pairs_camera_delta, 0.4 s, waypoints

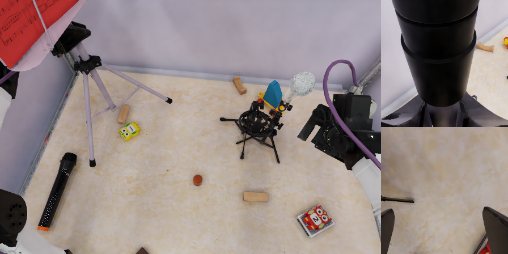R 368 42 680, 37 -9 93, 82 50 -28, 85. L -258 -233 580, 76 -56 34, 65 66 -38, 17. Camera 797, 0 -49 -87

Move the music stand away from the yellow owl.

R: position x=+0 y=+0 z=+0 rotation rx=+0.0 ry=-0.1 rz=+0.0 grip=+1 | L: position x=-35 y=+0 z=+10 rotation rx=-0.2 ry=+0.0 rz=+1.3 grip=-17
